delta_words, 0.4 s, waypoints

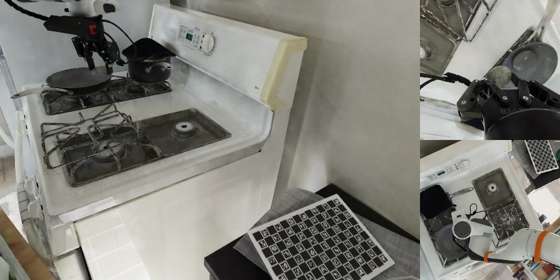R -338 285 858, 1 99 14, -95 -3 32, 64. Camera 410, 2 53 85, 100 -4 0

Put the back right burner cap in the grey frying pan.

R left 70 down 15 away 73 ccw 2 tipleft 1 close 40
